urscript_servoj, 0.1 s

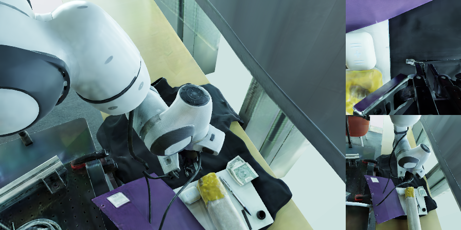R joints 0 48 4 -112 -9 160 10, 579 51 48, -1 0 -100, -1 100 0, 14. Camera 388 -301 862, 22 55 -81, 93 -37 0
servoj([-0.0015, 0.8421, 0.0772, -1.9576, -0.1497, 2.7974, 0.1759])
rq_move(214)

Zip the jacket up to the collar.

servoj([0.0028, 0.8786, 0.0736, -1.9131, -0.1507, 2.7982, 0.1762])
rq_move(254)
